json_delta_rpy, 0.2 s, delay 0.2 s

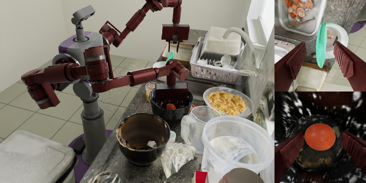R 553 -49 227, 4 24 -97, 96 24 10, 60. L 470 303 399, 0 -1 -100, -95 -30 1, 44. Camera 699 -1010 975, -28 78 -56, 94 34 0

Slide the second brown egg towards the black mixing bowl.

{"right": {"position": {"x": -0.2, "y": -0.2, "z": 15.2}, "grip": 0.65}}
